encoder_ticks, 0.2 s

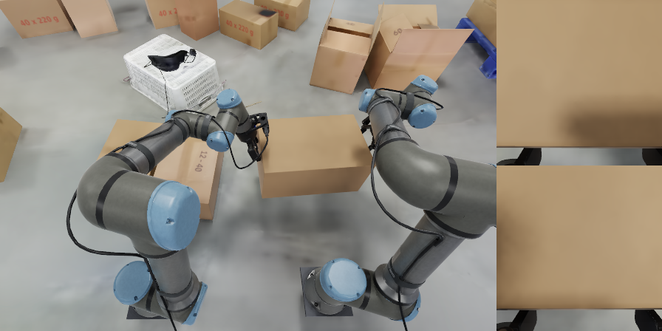R joints -107 -109 -90 -80 109 247, 533 -511 379, -3 37 -93, 100 8 0, 87. L joints -107 -103 -102 -56 72 67, 497 -75 373, 3 -36 -93, -100 -8 1, 88. Camera -153 -23 1222, 56 -1 -83, -1 -100 0
835,809,1027,1136,3285,4862,87,836,872,884,1408,2862,2808,88

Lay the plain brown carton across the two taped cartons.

853,822,1019,1136,3293,4878,88,854,889,881,1394,2856,2832,87
